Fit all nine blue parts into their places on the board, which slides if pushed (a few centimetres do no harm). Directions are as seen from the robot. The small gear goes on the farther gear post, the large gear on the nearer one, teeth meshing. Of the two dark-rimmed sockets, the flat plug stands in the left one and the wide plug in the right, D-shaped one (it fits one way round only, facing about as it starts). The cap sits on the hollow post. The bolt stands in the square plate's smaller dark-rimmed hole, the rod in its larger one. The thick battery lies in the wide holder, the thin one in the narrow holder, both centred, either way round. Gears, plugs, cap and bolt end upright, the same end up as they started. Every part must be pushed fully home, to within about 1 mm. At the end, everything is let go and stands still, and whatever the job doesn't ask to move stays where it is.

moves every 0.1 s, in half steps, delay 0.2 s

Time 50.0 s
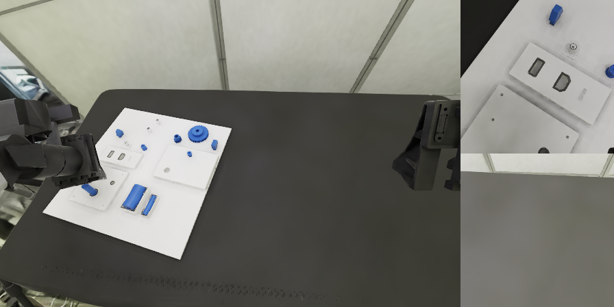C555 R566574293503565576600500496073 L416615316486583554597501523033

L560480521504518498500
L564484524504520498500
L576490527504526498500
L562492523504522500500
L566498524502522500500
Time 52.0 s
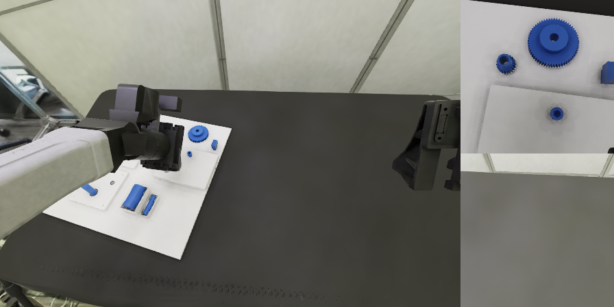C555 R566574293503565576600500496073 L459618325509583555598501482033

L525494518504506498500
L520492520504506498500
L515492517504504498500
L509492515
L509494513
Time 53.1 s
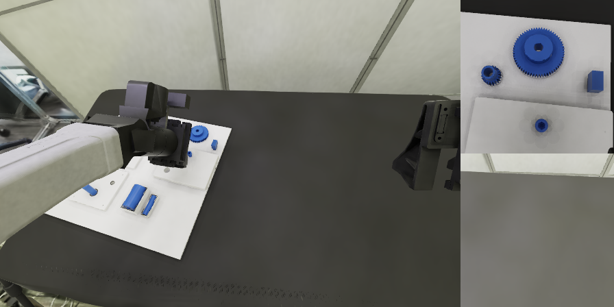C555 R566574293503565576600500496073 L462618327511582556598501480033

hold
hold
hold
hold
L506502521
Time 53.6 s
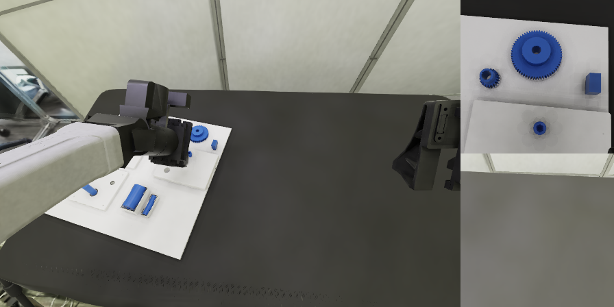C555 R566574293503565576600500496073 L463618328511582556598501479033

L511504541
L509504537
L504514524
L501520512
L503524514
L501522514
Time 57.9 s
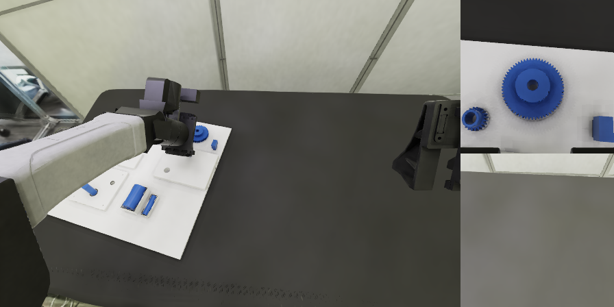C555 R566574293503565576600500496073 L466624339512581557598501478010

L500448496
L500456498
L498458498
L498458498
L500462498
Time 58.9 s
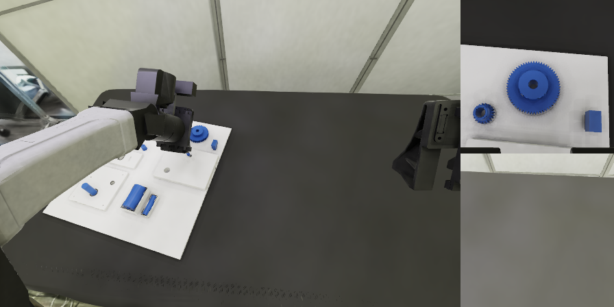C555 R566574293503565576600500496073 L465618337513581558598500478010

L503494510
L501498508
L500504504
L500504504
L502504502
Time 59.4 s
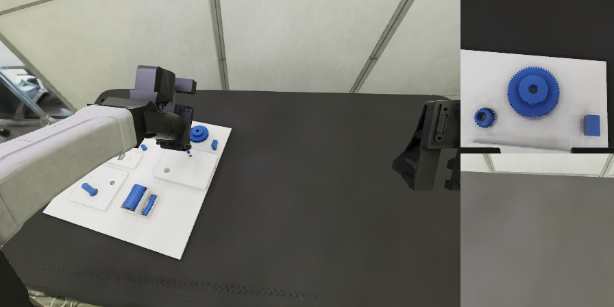C555 R566574293503565576600500496073 L466617338513580559598500478010

L502504502
L502504502
L500504502
L500506502
L500506500
L500506500
L500506498
L500506498
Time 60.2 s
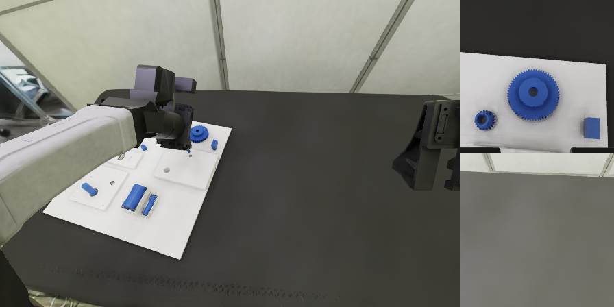C555 R566574293503565576600500496073 L465616339513579560598500478010

L485506493496498500491
L467508489494494501491
L442510479490486501491
L416512469484478501491
L427512464482480500491
L426510454478476500491
L428506450476472500491
L446502455480478500491
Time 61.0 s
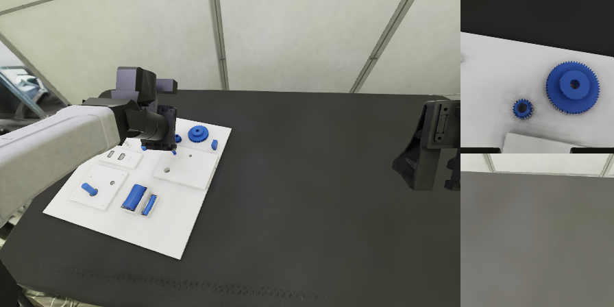C555 R566574293503565576600500496073 L453618338507582557599499490010

L438498455478474500491
L425494457478470502491
L439490465482474500491
L431490466484474503491
L427498460482474502491
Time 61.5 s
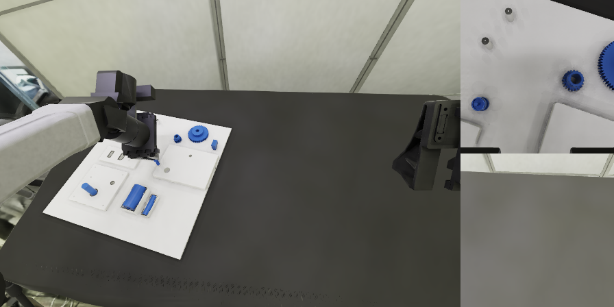C555 R566574293503565576600500496073 L440619332498588547600499507010

L431500460480478500491
L425500461484482501491
L429502464488488501491
L439506463490494501491
L451506464490498501491
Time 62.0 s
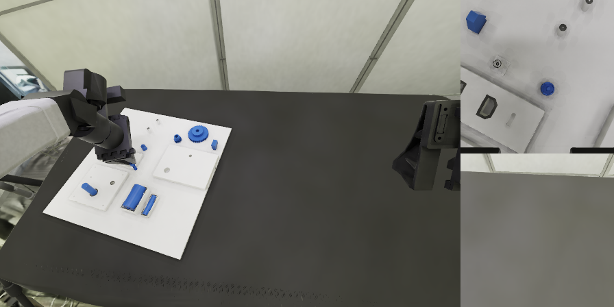C555 R566574293503565576600500496073 L427619328492591541598499520010

L469506467492502501491
L477504468492504501491
L481504468492504499491
L478500472494504499491
L478498472494504499491
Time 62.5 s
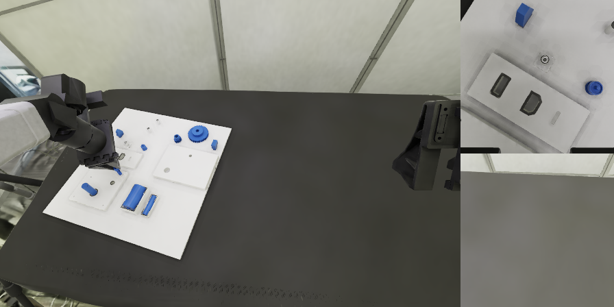C555 R566574293503565576600500496073 L419620326490592538597501523010

L482498472496504500491
L486498473496504500491
L486496475496504498491
L490490481
L493488483
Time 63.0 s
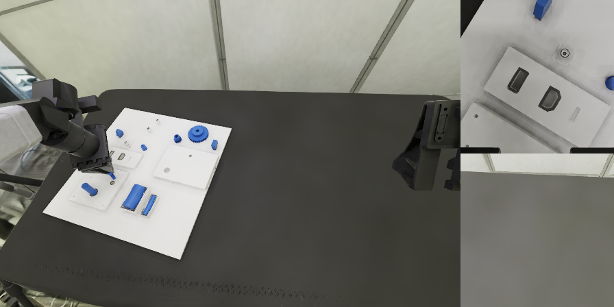C555 R566574293503565576600500496073 L415621324490593537597502523010

L499488486
L503488486
L501488486
L501488486
L501488486
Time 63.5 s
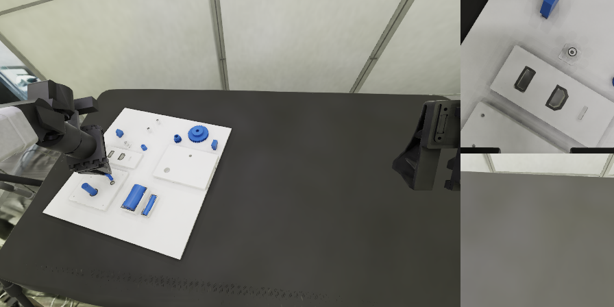C555 R566574293503565576600500496073 L414621324490593537597501522010

L501488490
L501492492
L501500494
L500504496
L500504496
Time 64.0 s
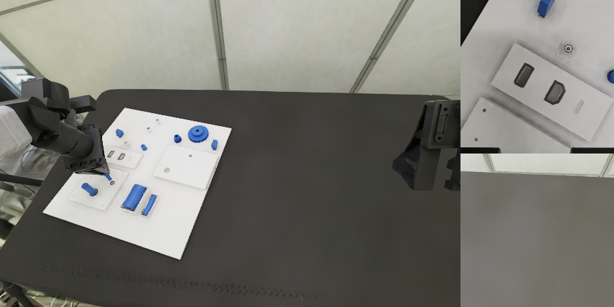C555 R566574293503565576600500496073 L414619322491592537598501521010

hold
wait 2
L498508500
L498514500498500500491
L498518500
L497520506498500500491
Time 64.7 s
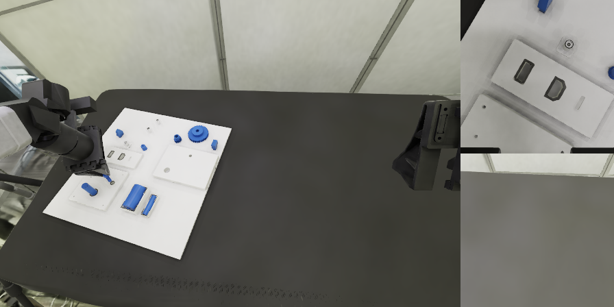C555 R566574293503565576600500496073 L415620321491593536598501521010

L499522506
L499526506496500500491
L497528506
L499530506
L497530508
L497528512
L497528514
L496524518
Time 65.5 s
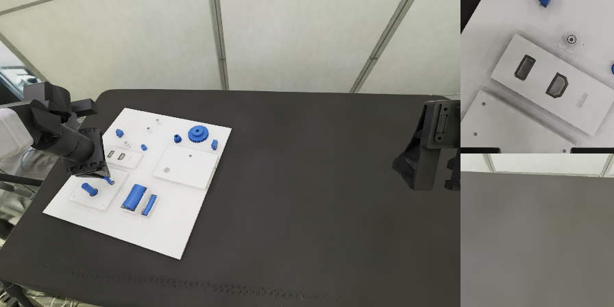C555 R566574293503565576600500496073 L414621321491593535598501521010

L496520518510500503491
L497514516522500506491
L497512512532500507491
L497514508535500509491
L499516508533500509491
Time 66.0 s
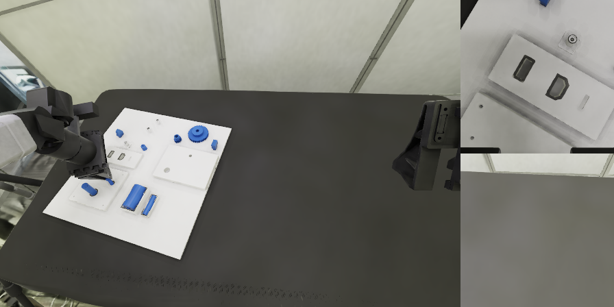C555 R566574293503565576600500496073 L415623321490590541598501521010

L499518506530500507491
L499520508518500506491
L499522508508500503491
L499522510
L499524506
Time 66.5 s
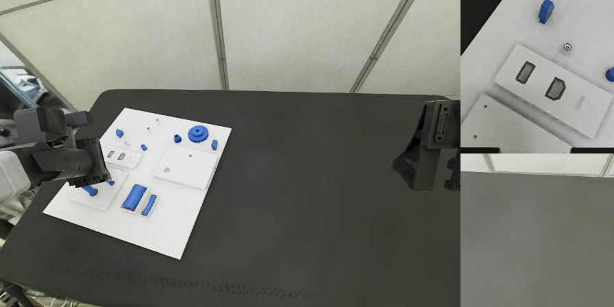C555 R566574293503565576600500496073 L415622320487581557598501521010

L500524504
L500524504
L500522502
L500512502
hold
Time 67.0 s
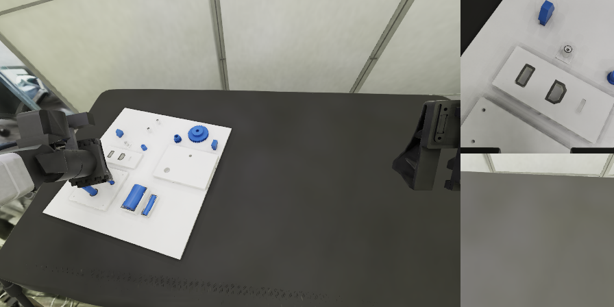C555 R566574293503565576600500496073 L415625321487582556598501521010

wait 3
L500498500500500500519
L500494500500500500519
L500494500500500500519
L500492500
L500492500
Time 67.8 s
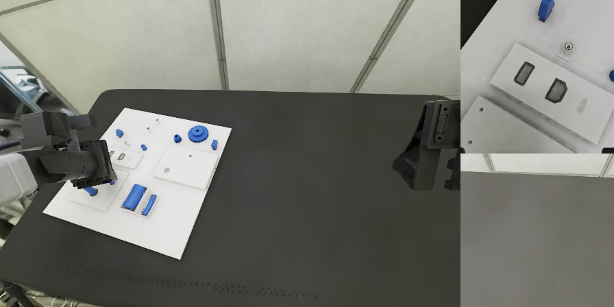C555 R566574293503565576600500496073 L415625321487582556598501521030

L500490500
L500490500
L502480502
L502470502
L500454500
L498434504
L527428514506504501500
L556428521508508501500
L553440517508508501500
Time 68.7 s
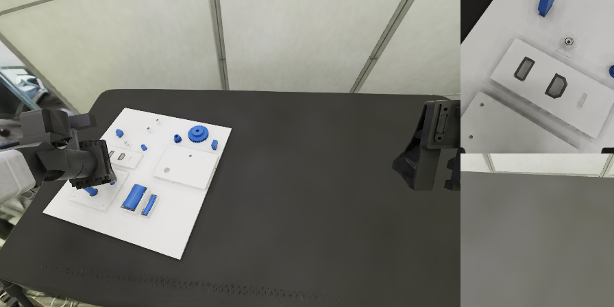C555 R566574293503565576600500496073 L415623320488583554598501521030

L563450517506510499500
L565456520506510499500
L568454524506510499500
L582460527506514499500
L588468528506518499500
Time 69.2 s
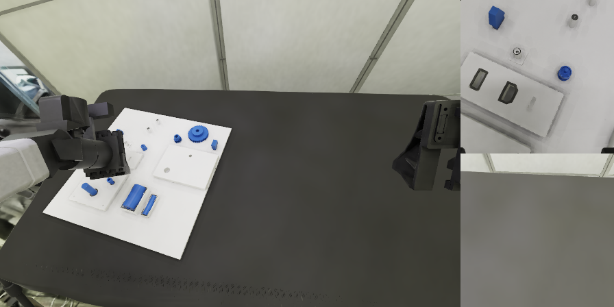C555 R566574293503565576600500496073 L430618324494583556600501509030

L580480523502518500500
L578490523500518500500
L580496523498518500500
L579496521500518500500
L581494521500520500500
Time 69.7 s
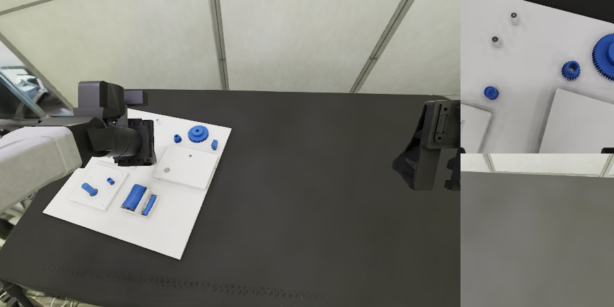C555 R566574293503565576600500496073 L446617328502582557600501495030

L582492523500520500500
L580492525502520498500
L578492523502520498500
L571494518500516500500
L563492519500514500500
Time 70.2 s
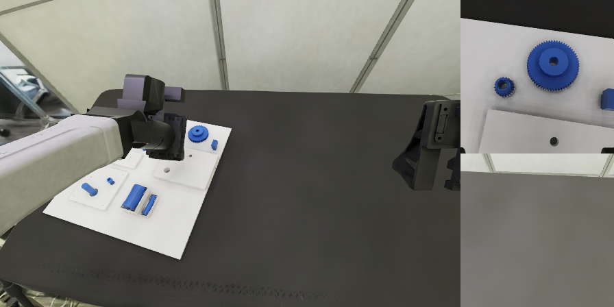C555 R566574293503565576600500496073 L463618332510582556598501482030

L553492515500512500500
L537490509500508500500
L528490506
L525490508500504500500
L523490508
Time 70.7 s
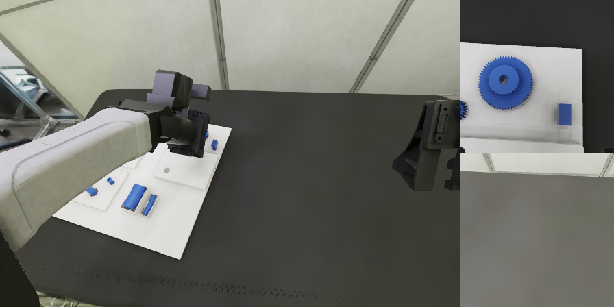C555 R566574293503565576600500496073 L473619334514582556597501475030

L524490506500504498500
L524492506
L522490506
L523490508500502500500
L520490506
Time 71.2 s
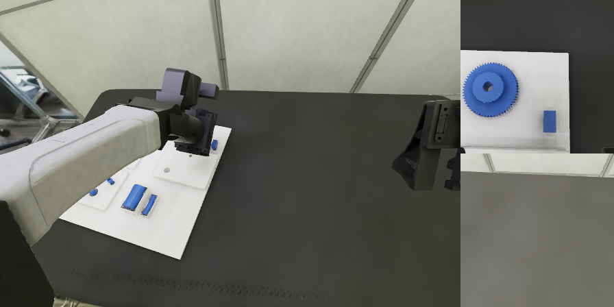C555 R566574293503565576600500496073 L477619336515582555596501472030

L514490505
L506490503
L502490502
L502490502
L504490502
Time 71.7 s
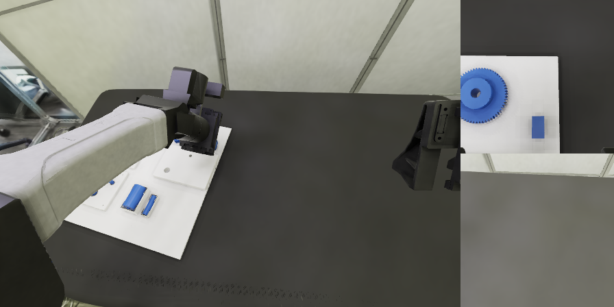C555 R566574293503565576600500496073 L479619336516582555596501471030

L502494502
hold
hold
hold
hold
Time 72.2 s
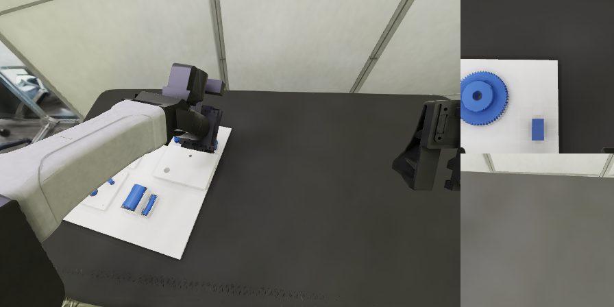C555 R566574293503565576600500496073 L479617336516582555596500471030

L508504521
L515506541
L513506539
L510514529
L505520516
L506522521
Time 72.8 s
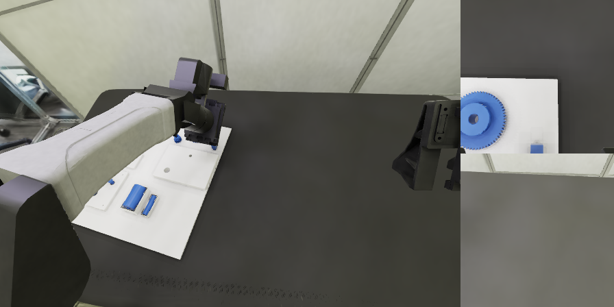C555 R566574293503565576600500496073 L481619342516582555596501471030

L504522520
L503516514
L501512510
L501512508
L501512506
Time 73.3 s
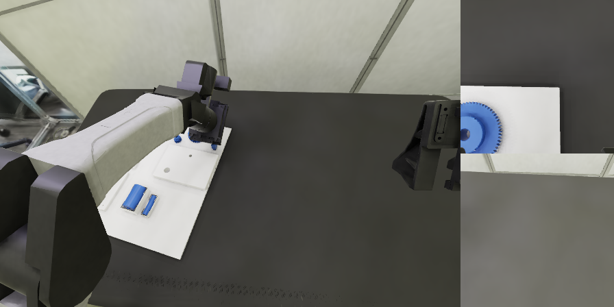C555 R566574293503565576600500496073 L482623346516582554596501471030

L501516508
L501514508
L501510510
L501504510
L501500510
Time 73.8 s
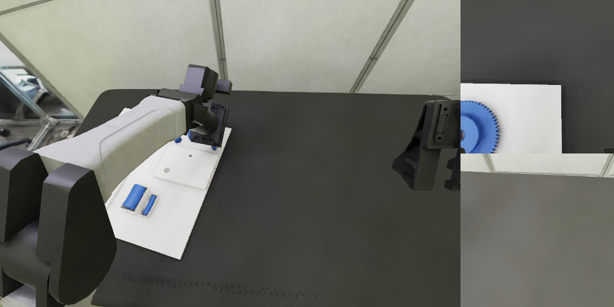C555 R566574293503565576600500496073 L482626346515583553596501471030

L501500510
L501500508
L501500508
L501500506
hold
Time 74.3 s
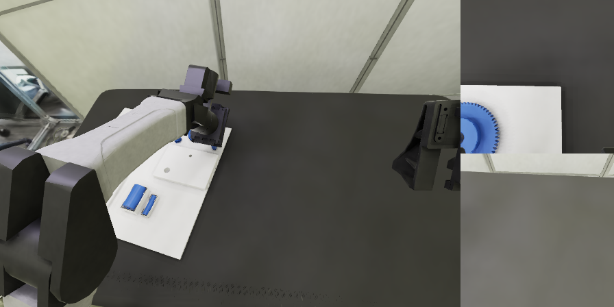C555 R566574293503565576600500496073 L483626347516583554596501471030

L498504500
L496506498
L496506496
L499506494
L499506494
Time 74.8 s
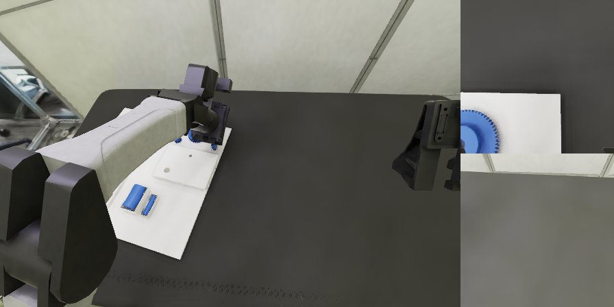C555 R566574293503565576600500496073 L483625348516581556596500471030

L498504496
hold
hold
hold
L500500498500500500471
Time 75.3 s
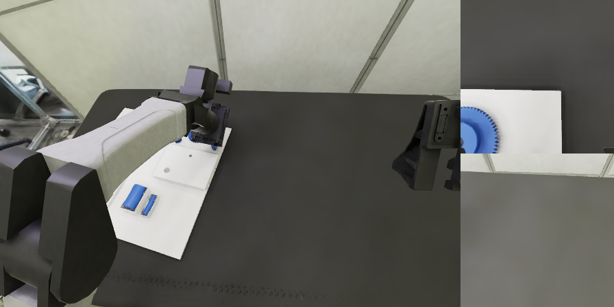C555 R566574293503565576600500496073 L483626347516582555596501471030

L500500498500500500471
L500498500500500498485
L500498500500500498491
L500498500500500498491
L502498500500500500491
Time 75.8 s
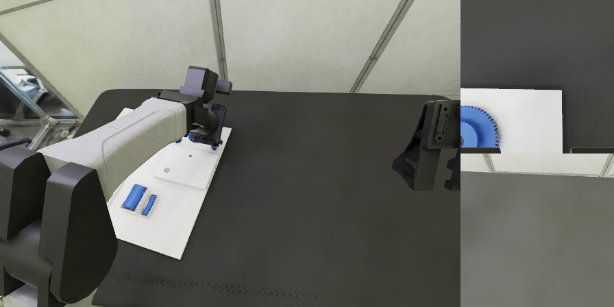C555 R566574293503565576600500496073 L483626347516582555596501471010

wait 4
L500478500
L500458500
L472450498498500498491
L444442497496502496491
L446448497
L428442498499500492491
L426438498499502490491
L424438492497506488491
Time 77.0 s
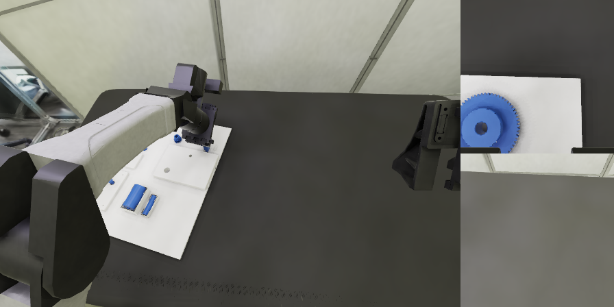C555 R566574293503565576600500496073 L474625346515585550596498473010

L419448489493506487491
L415456485491508487491
L419456487491508487491
L422454491493508485491
L424456494495510486491
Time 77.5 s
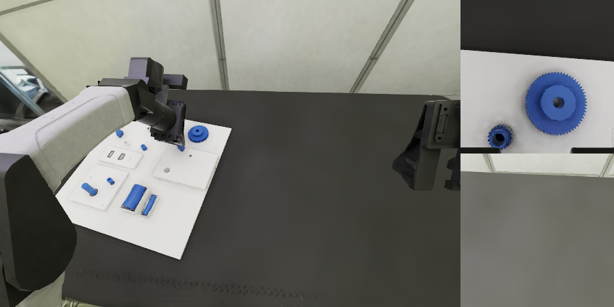C555 R566574293503565576600500496073 L456622344521587544596489475010

L427470490493510485491
L423488485489510487491
L423502483487510489491
L423510479485508489491
L426512478489508493491
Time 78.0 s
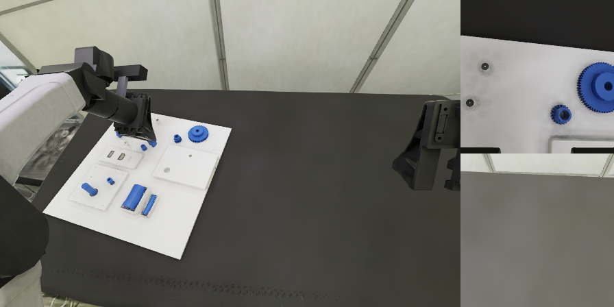C555 R566574293503565576600500496073 L436617344528587541595481475010

L433506480492508495491
L443502485498508496491
L454500494500508496491
L470498497502508498491
L476500500502506498491
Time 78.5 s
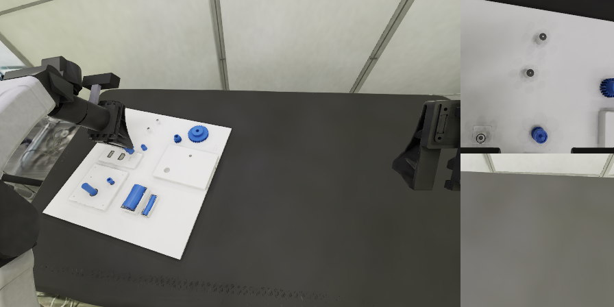C555 R566574293503565576600500496073 L423619341530588536594477475010

L480502498502506498491
L480502500
L478504502
L478504502
L480502502
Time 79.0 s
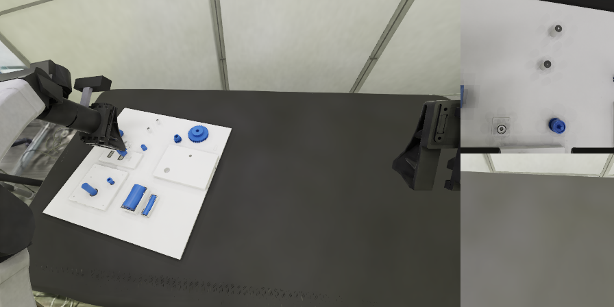C555 R566574293503565576600500496073 L419620341531588536594477474010

L480500502
L484498505
L490496505
L494496505
L497494506
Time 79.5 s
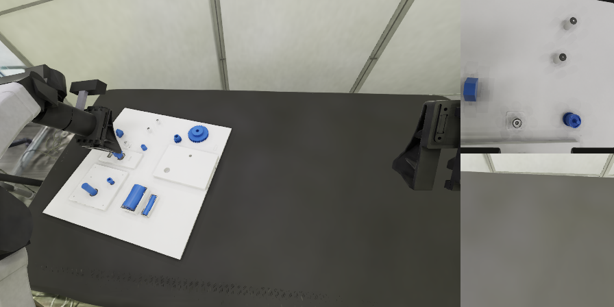C555 R566574293503565576600500496073 L416622340531588536594477474010

L497494506
L497494506
L498494504
L498496500
L498500500
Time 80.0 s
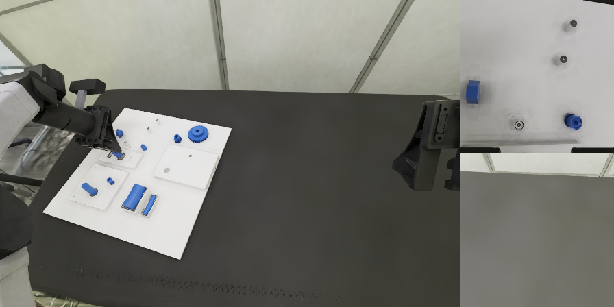C555 R566574293503565576600500496073 L416621341532587537593477472010

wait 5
L500504502
L498510502498500500491
L498510500
L498516500
L500516496496500500491
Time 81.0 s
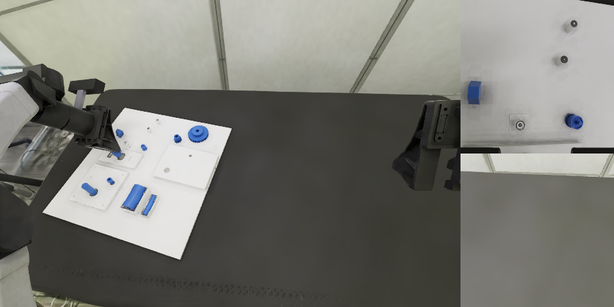C555 R566574293503565576600500496073 L416622341533587536593477472010

L498518498
L498520498
L498516498
L498508500
L498506500
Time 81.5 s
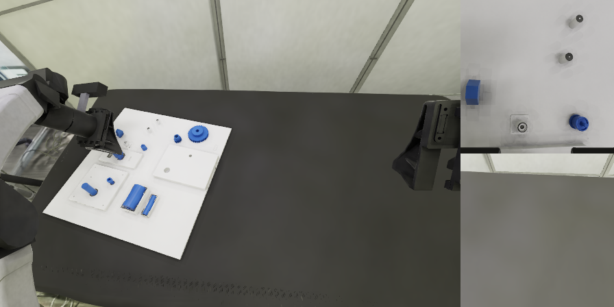C555 R566574293503565576600500496073 L416624341533588535593476473010

L498506500
L498506500
L498506500
L500506500
L500506500
L500506500
L500506498
L500506498
L500506496
L500506496
